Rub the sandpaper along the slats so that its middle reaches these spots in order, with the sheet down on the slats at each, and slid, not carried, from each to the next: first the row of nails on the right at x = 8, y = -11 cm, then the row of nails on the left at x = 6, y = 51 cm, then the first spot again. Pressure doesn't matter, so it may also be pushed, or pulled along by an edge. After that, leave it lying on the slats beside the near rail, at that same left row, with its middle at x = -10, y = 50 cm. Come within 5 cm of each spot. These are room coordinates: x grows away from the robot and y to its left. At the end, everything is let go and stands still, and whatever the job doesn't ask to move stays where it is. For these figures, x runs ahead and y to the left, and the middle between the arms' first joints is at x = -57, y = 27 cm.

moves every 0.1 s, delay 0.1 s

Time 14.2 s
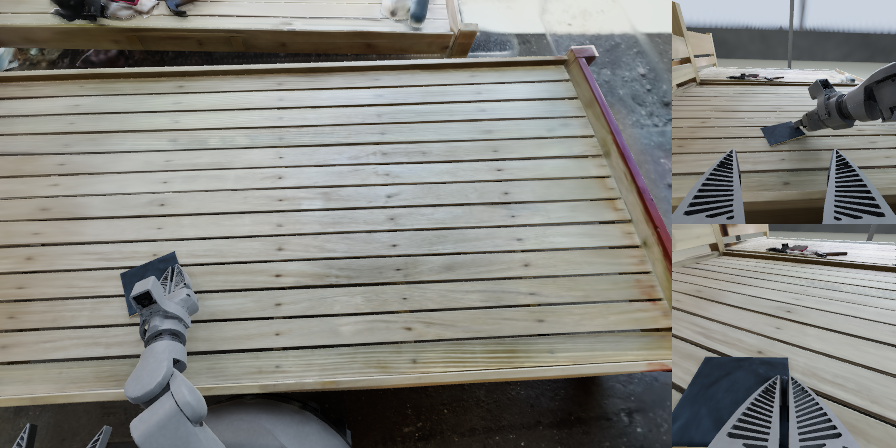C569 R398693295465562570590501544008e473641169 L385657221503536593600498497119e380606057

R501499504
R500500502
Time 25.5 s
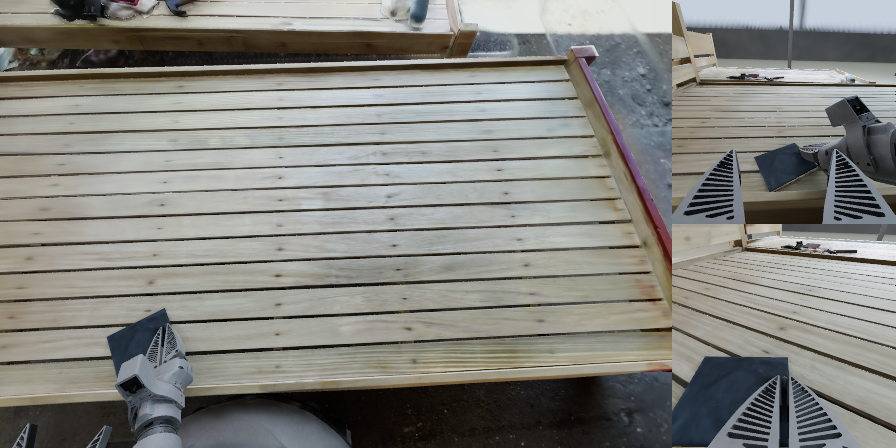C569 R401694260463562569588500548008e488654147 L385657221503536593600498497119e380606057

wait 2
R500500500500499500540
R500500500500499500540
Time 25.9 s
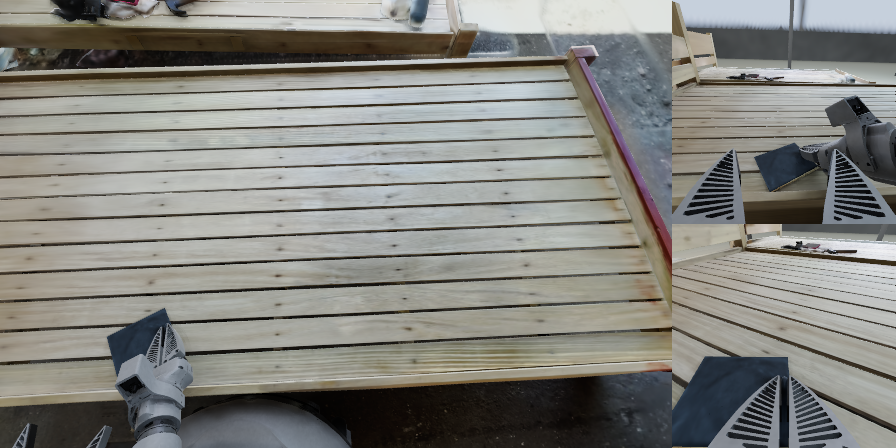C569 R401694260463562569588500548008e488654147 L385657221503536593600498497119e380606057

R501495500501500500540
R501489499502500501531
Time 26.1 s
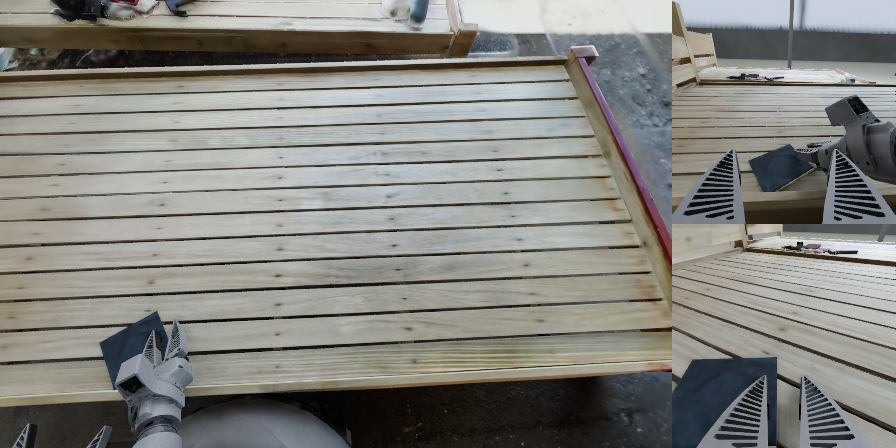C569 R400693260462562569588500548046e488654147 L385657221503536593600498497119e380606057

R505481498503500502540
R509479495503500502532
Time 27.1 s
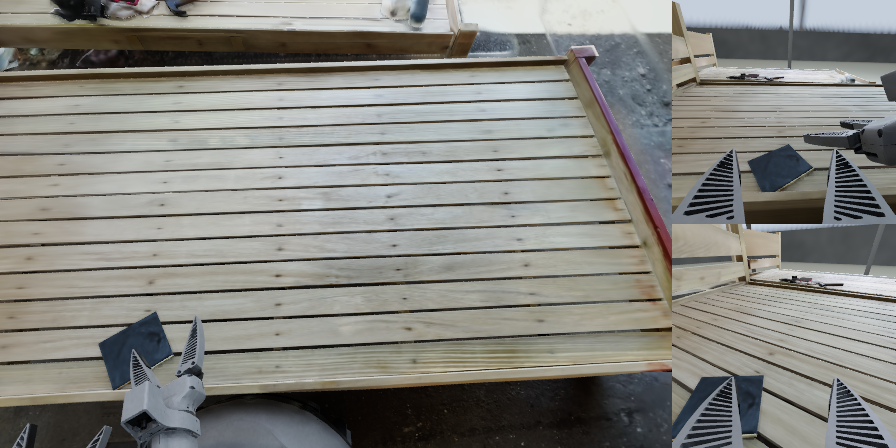C569 R412673256458549576587499548118e502656140 L385657221503536593600498497119e380606057

R500501498
hold
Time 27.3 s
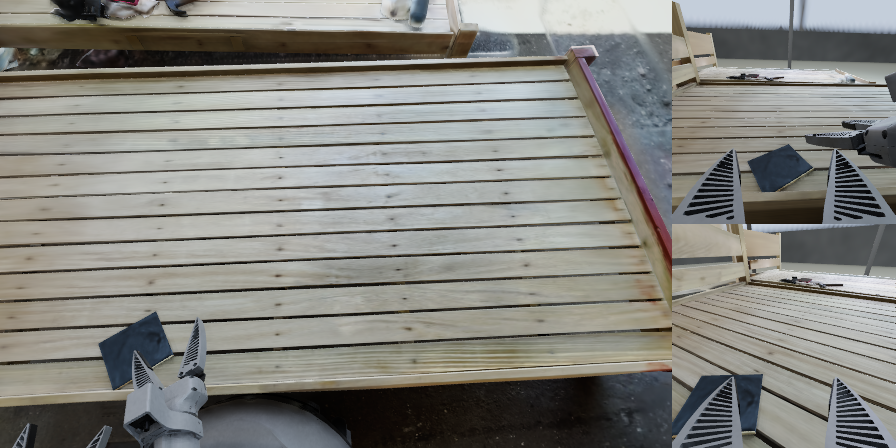C569 R413673256458549576587499549118e503656140 L385657221503536593600498497119e380606057

hold
hold
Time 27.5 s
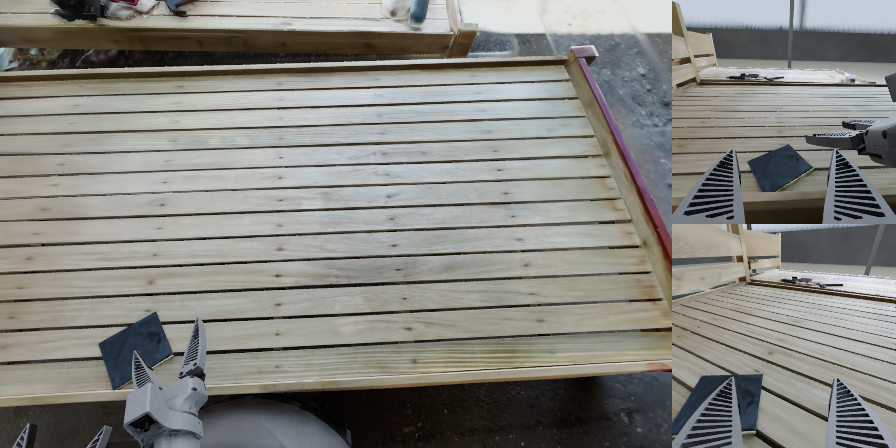C569 R413673256458549576587499549118e503656139 L385657221503536593600498497119e380606057

hold
hold
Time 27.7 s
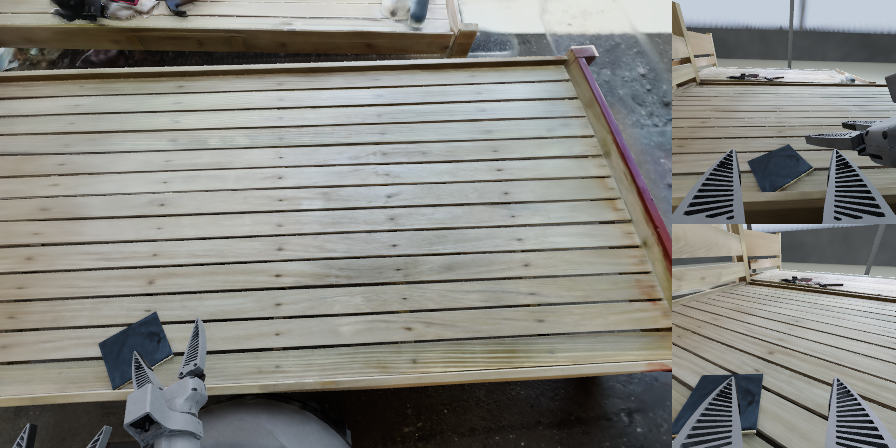C569 R413673255458549576587499549118e503656139 L385657221503536593600498497119e380606057

hold
hold
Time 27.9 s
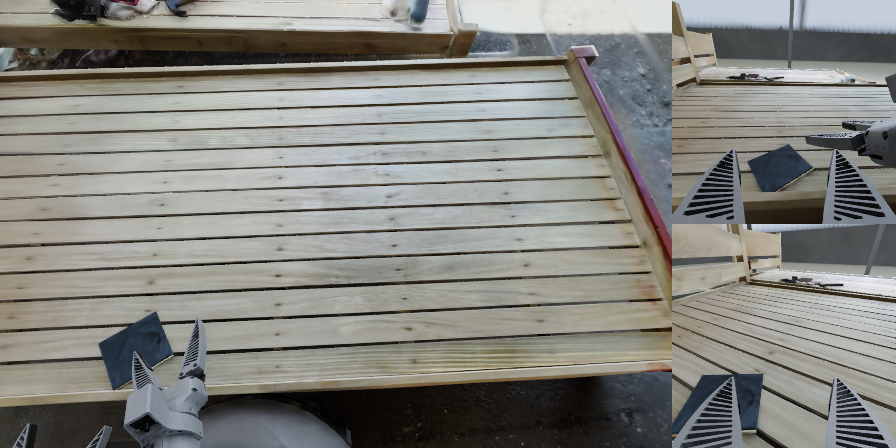C569 R413673255458549576587499549118e503656139 L385657221503536593600498497119e380606057

hold
hold
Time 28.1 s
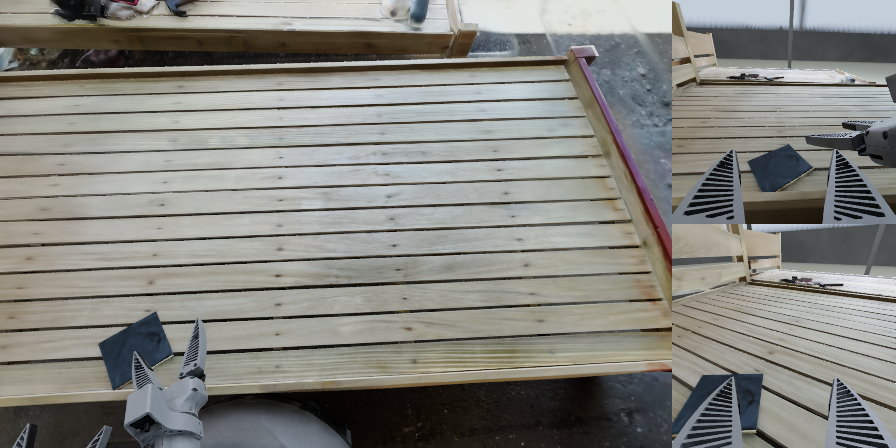C569 R413673255458549576587499549118e503656139 L385657221503536593600498497119e380606057

hold
hold
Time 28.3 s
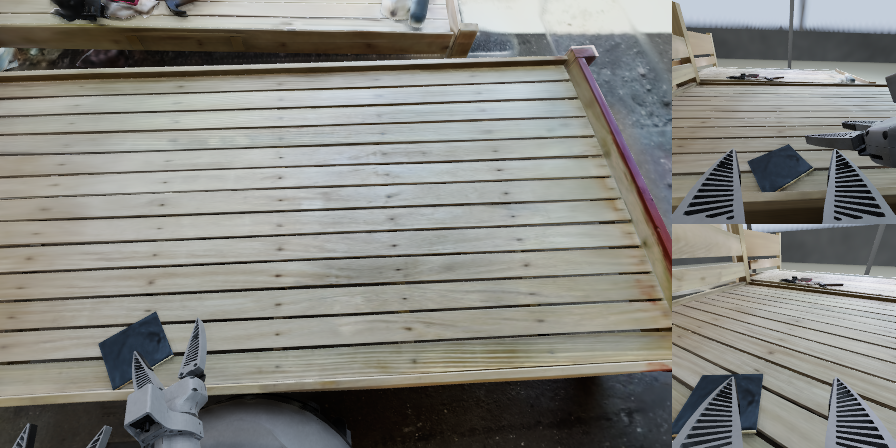C569 R413673255458549576587499549118e503656139 L385657221503536593600498497119e380606057

done
